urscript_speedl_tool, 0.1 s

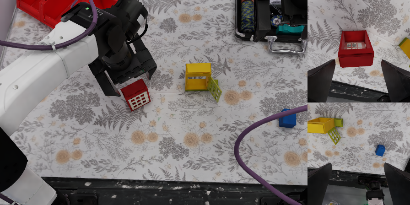R 214 444 320, -8 95 32, 100 7 4, 90. L -106 590 297, -3 97 22, 88 -8 47, 84. Camera 705, -8 92 37, 100 8 0

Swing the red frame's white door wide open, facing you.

speedl(in_tool([0.000, 0.000, 0.000, 0.00, 0.00, 0.00]), a=5) # right
rq_move(0) # right
speedl(in_tool([-0.004, 0.002, 0.020, 0.06, -0.01, -0.01]), a=5) # left
rq_move(21) # left
